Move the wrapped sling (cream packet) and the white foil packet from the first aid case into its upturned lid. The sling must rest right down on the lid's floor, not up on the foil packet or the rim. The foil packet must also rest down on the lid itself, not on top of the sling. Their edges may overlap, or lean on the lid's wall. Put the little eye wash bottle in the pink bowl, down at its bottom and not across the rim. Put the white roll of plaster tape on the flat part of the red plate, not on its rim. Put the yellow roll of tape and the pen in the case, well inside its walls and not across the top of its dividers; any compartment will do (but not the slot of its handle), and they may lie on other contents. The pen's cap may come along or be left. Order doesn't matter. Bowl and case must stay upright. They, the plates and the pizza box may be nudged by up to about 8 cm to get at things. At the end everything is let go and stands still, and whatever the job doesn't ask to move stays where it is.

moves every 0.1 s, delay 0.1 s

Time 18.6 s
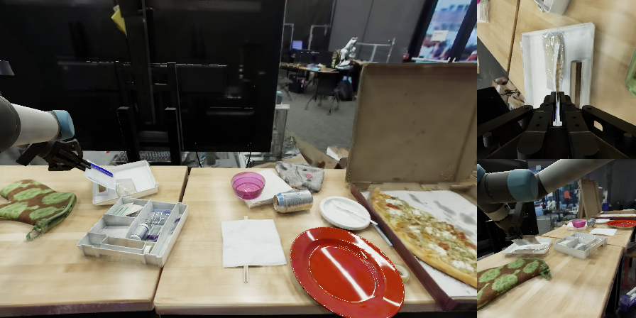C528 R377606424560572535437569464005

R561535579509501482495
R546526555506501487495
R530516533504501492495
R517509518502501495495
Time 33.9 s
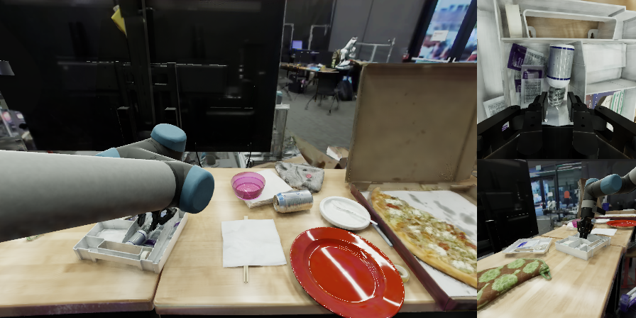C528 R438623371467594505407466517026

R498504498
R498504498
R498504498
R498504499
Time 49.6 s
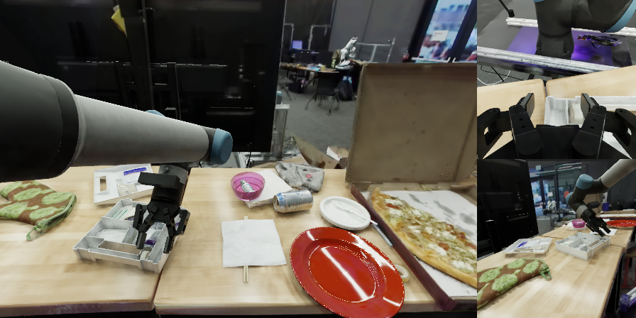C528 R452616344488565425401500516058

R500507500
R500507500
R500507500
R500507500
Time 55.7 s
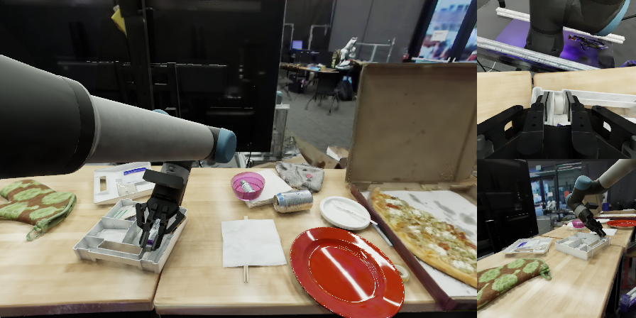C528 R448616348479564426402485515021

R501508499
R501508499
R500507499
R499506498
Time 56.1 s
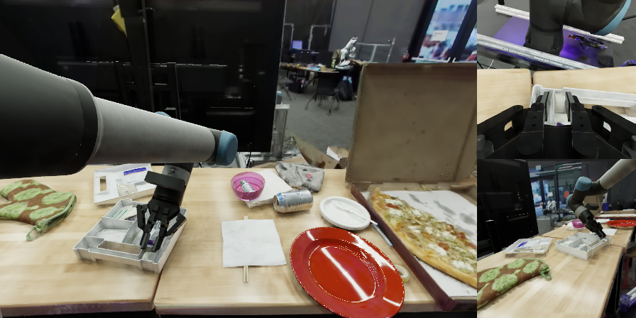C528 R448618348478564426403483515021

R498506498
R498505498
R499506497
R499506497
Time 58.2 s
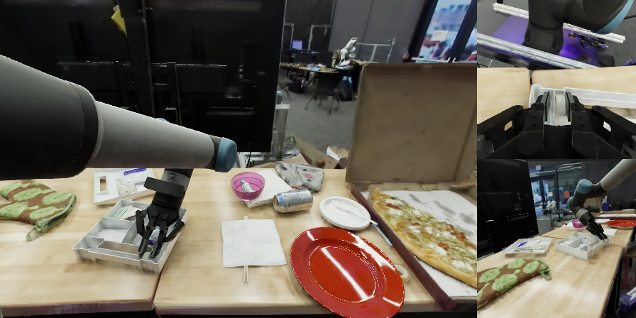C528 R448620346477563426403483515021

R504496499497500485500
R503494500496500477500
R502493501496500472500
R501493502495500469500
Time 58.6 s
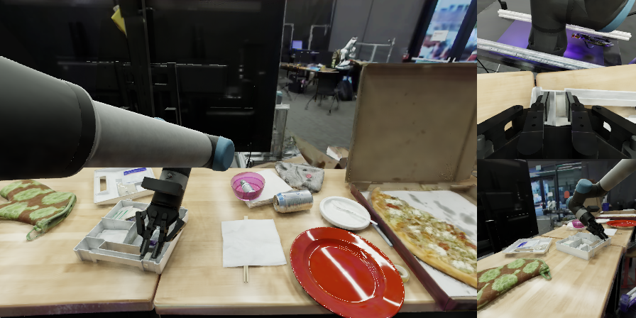C528 R449620345485563424401496516021

R501493502495500468500
R500492503495500467500
R500493503495500467500
R501492503496500472500
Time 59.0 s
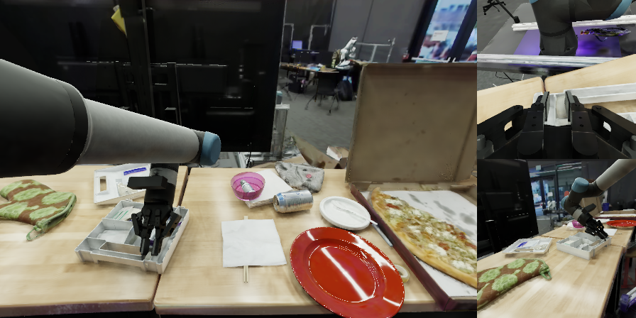C528 R449618346500562422403519515021

R503491502497500477500
R504490502498500484500
R506489502499500490500
R507492502500500500500
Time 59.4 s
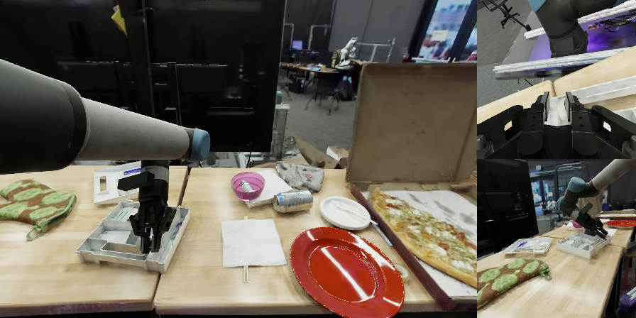C528 R450616346513559420410540515021

R507496501501499508500
R507499501502499513500
R506500501502500513500
R505501501502500514500
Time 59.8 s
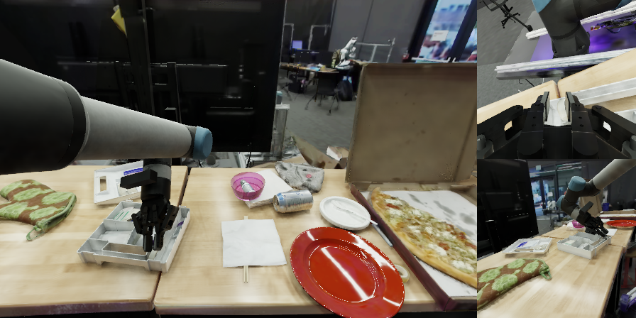C528 R452615346511560420408536514021

R505501501502500514500
R504502500503500514500
R504502500503500514500
R503502500502500512500
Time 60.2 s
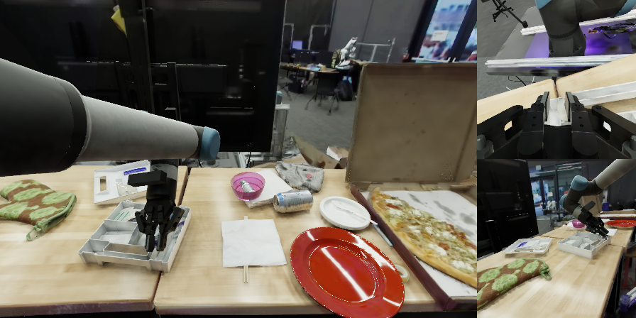C528 R453615346503562422404523515021

R503501500502500512500
R503501501502500511500
R503501501502500511500
R503501501502500512500
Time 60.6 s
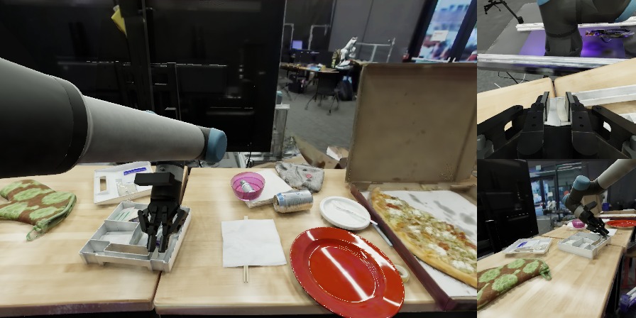C528 R454616346497563423402513515021

R503501500502500512500
R502500500502500510500
R502500500502501510500
R502500500502501511500
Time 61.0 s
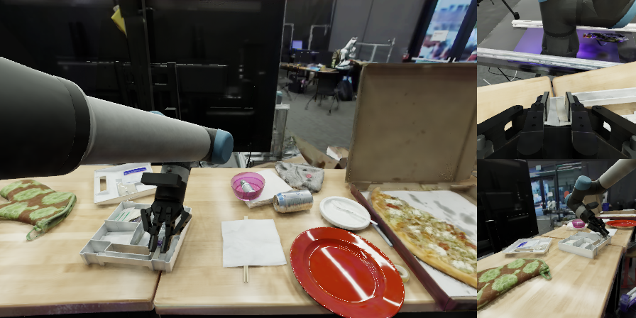C528 R455616346491564423401505515021

R502500500502501512500
R503500500502500512500
R503500500502500512500
R502500501502500510500
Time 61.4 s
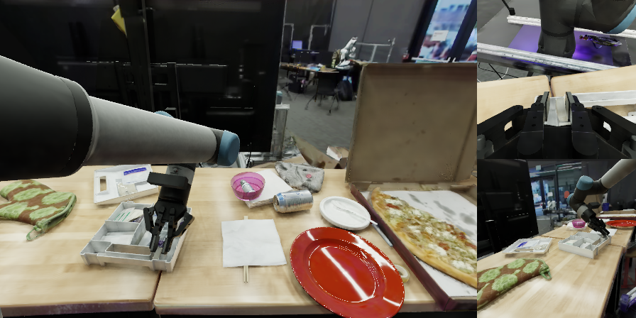C528 R455616346485564425401495516021

R502500501501500507500
R501500501501500505500
hold
hold
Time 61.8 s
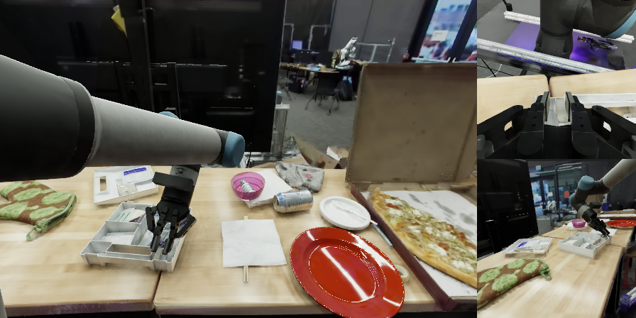C528 R456616345481564425402489515021

hold
hold
hold
R500500501500500500479
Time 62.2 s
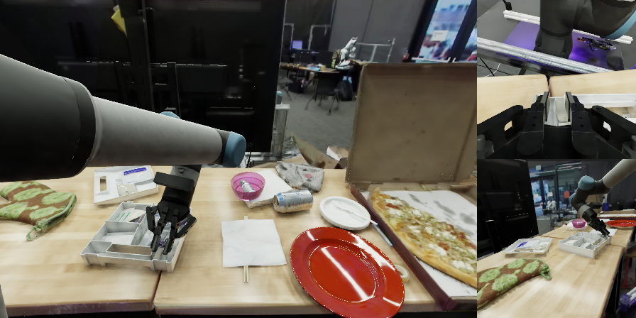C528 R456616346480564426402487515021

R500500501500500499479
R500500500500500499479
hold
R500501500500500500488
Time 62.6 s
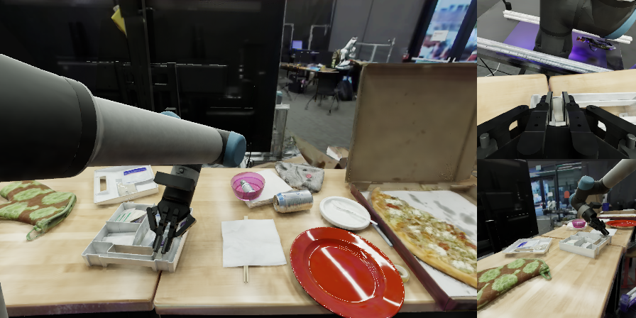C528 R456616346480564426402487515012

R500501500500500500488
R500501500500500500488
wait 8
R501494499
R503488499
R505477499
R507467499
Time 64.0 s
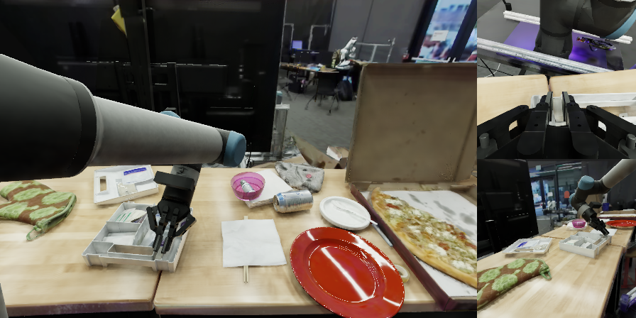C528 R456615346480564425402488516012

R515453497
R522442496
R519452496
R515464497
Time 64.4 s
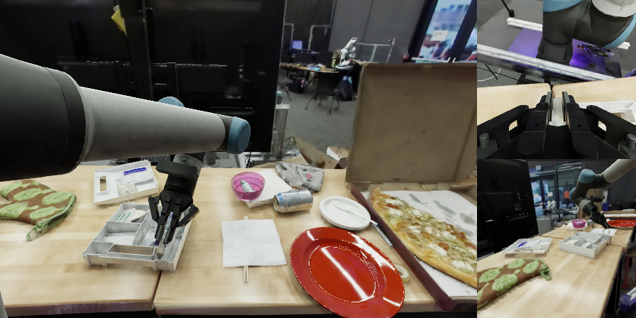C528 R460604345480563425402488516012

R509478497
R504488498
R502493499
R501496499
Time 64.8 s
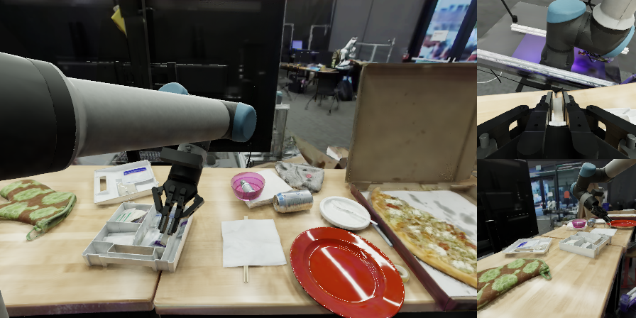C528 R462600345480563425402488516012

R501497499
hold
hold
hold
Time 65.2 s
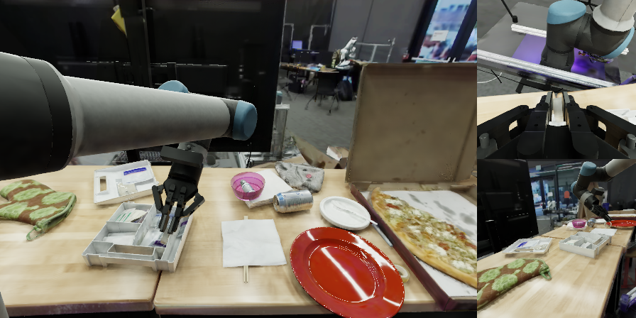C528 R462599345480564425402487516012

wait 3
R504502503501501501490
R519505511504505504490
R542509521509510508490
R573514531515516512490
R606519537522521514490
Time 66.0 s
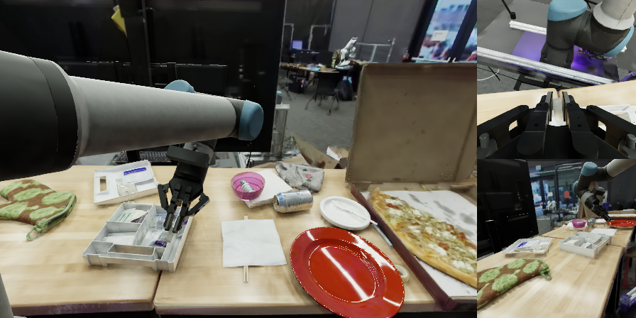C528 R466599347476566428403484519012

R639523535528525515490
R616519525523520512490
R637522514527521510490
R602517506520515506490
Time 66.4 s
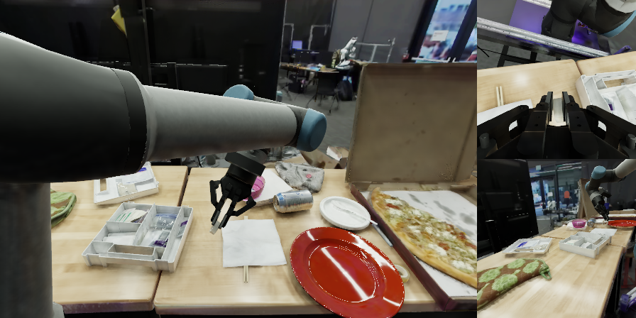C528 R497604356454574451411467532012

R625519495525517505490
R645522480528519502490
R620518480523515501490
R631519467525516499490
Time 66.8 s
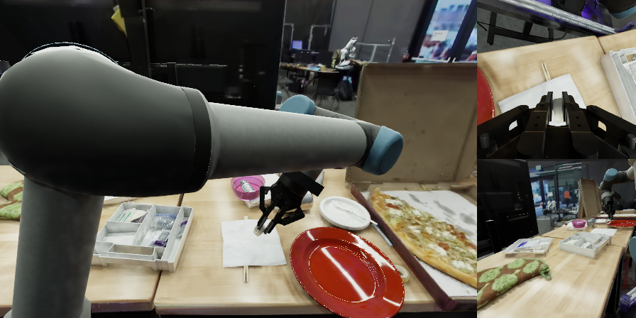C528 R522608355447579471417457536012

R595515472518511499490
R600515463519511497490
R594515459518511496490
R581513462515509496490
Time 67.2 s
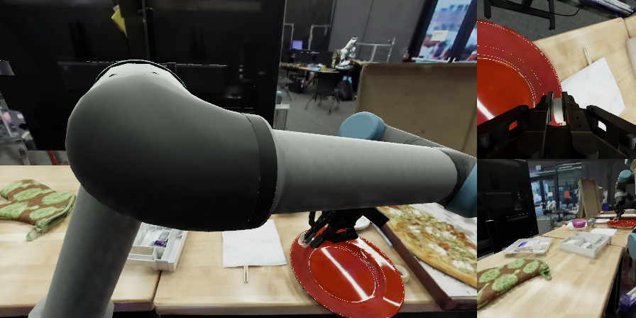C528 R552612347446584494421451537012

R558510471511507497490
R536507481507504498490
R519505490504502500490
R510504496
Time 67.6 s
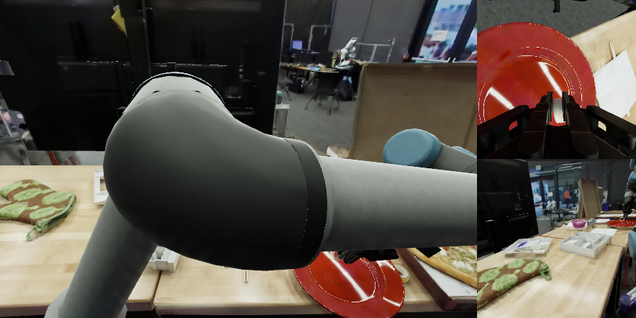C528 R565613341448585504421450536012

R505504498
R502503500
R501503500
R500502500
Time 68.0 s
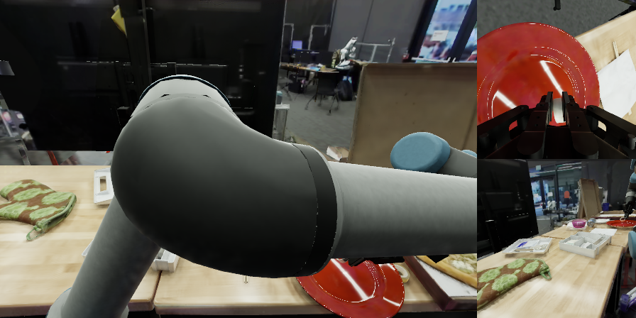C528 R567614340448585505422450536012

hold
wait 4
R498507501
R495520503
R494526503
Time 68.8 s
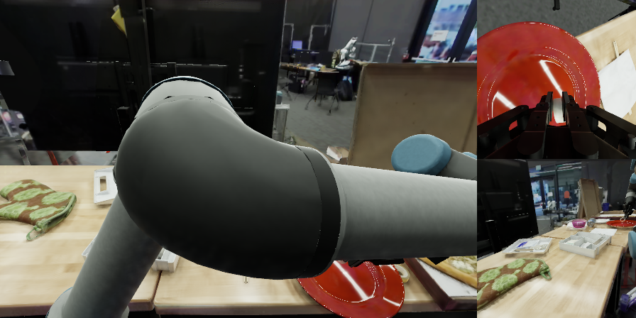C528 R566615340447585505422449536012

R494523503
R496517503
R497511502
R498506502
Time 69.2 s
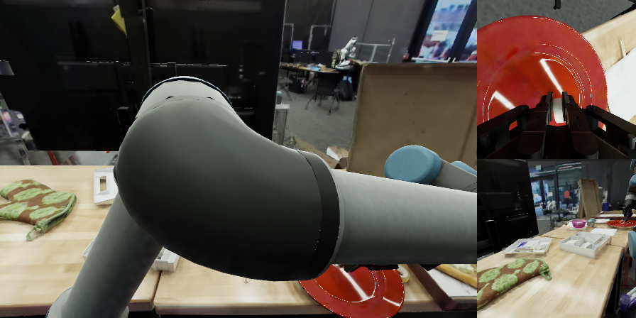C528 R565620340447585505422449536012

R498504501
R499503501
R499502501
hold
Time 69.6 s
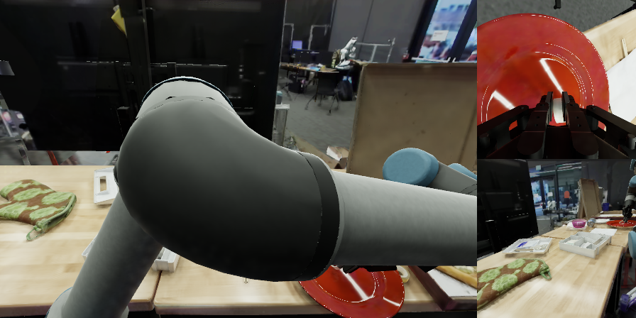C528 R565621340447585505422449536012

hold
hold
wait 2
R500498500500500500539
R500496500500500500539
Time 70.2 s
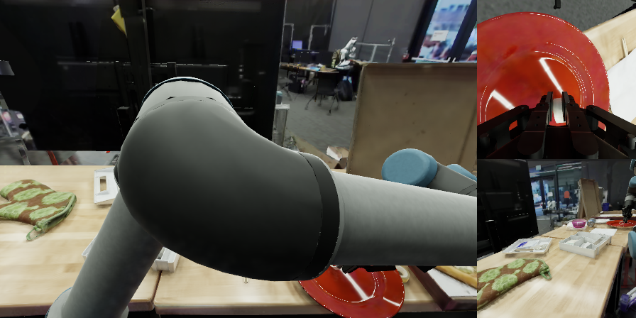C528 R565621341447585505422449536012

R500485500500500500539
R500475500500500499539
R501461500500500499530
R501449500500500499514
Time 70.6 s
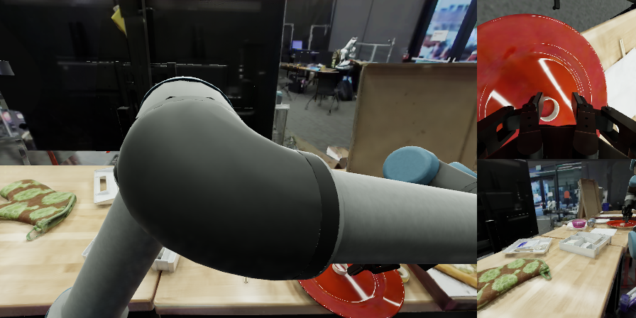C528 R565618341447585505422449536051

R501456500
R500466500
R500478500
R500486500
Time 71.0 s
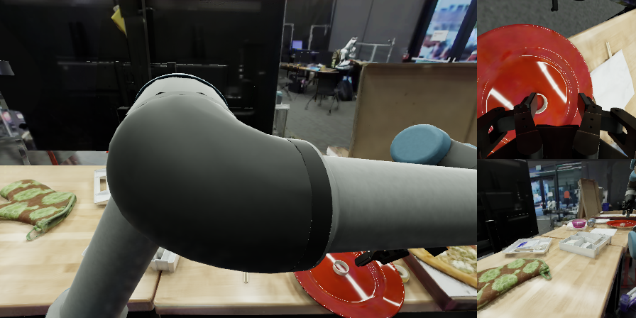C528 R565610341447585505422449536051

R500491500
R500493500
R500495499
R500496499
